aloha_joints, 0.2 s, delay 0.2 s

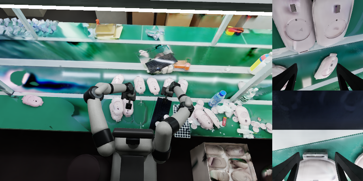R joints -55 34 -64 -56 -70 -43 -32, 520 -273 13, 22 -5 -98, 26 97 1, 54. L joints -101 19 -109 -90 -19 -20 -59, 403 77 146, 19 34 -92, -3 94 34, 62. Camera -195 -15 1310, 50 1 -87, 3 -100 1
[-1.766, 0.330, -1.899, -1.576, -0.334, -0.345, -1.036, 0.69, -0.957, 0.599, -1.117, -0.974, -1.213, -0.748, -0.552, 0.59]

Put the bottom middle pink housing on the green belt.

[-1.766, 0.329, -1.899, -1.576, -0.334, -0.345, -1.036, 0.70, -1.084, 0.728, -1.186, -1.148, -1.043, -0.768, -0.654, 0.60]
